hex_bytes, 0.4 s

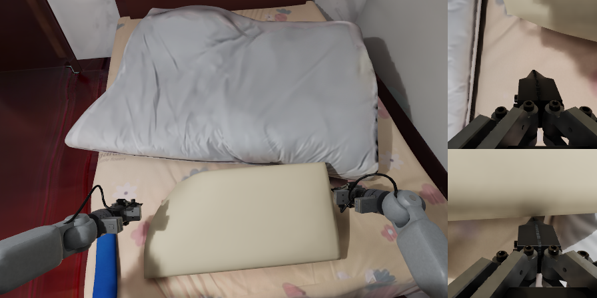R 427 961 494, -30 76 58, -6 -62 78, 0. L -302 967 433, 33 72 61, 8 62 -78, 0. Camera 1102, 1 81 58, 100 -1 0

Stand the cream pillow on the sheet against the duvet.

6DF88D69F67B77582DFFF9455CB8F390988B91AFFF
